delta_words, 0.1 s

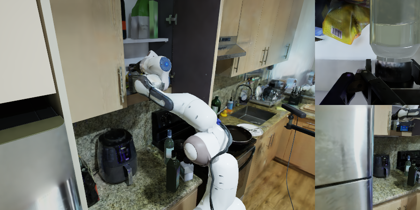R -159 222 1150, -57 22 79, -81 1 -59, 60. Camera 1019, 0 38 93, 100 0 0

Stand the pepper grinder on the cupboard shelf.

R right 1 up 3 near 1 tipleft 1 open 20
